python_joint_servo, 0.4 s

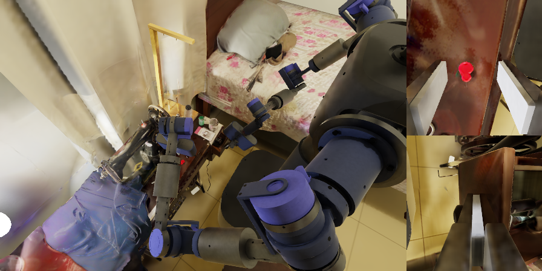R joints 122 -90 -145 -85 6 83 -20, 323 4 95, 42 17 -89, 91 -1 42, 0. L joints 51 66 -45 -98 -52 95 13, 445 227 226, 0 -22 -97, -97 -22 5, 41. Camera 124 574 1071, 29 -48 -83, -85 -53 1
right.servo_j([2.128, -1.575, -2.528, -1.476, 0.108, 1.456, -0.353])
right.gripper.move(0.000)
left.servo_j([0.896, 1.156, -0.791, -1.706, -0.899, 1.663, 0.227])
left.gripper.move(0.041)

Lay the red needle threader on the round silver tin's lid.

right.servo_j([2.144, -1.567, -2.498, -1.434, 0.092, 1.403, -0.388])
left.servo_j([0.950, 1.182, -0.784, -1.613, -0.834, 1.575, 0.282])
left.gripper.move(0.028)
